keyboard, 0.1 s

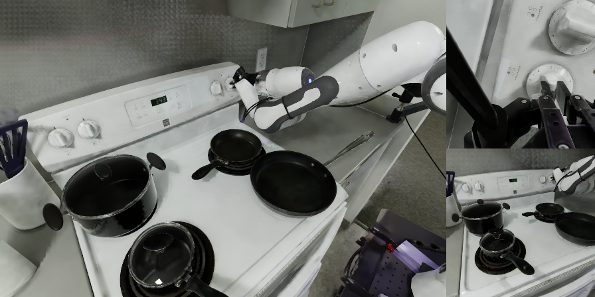R 44 368 840, -58 36 74, -46 -89 7, 14. Camera 589, 0 64 76, 100 0 0

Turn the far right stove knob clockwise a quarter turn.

> k6 e4 j8 x14
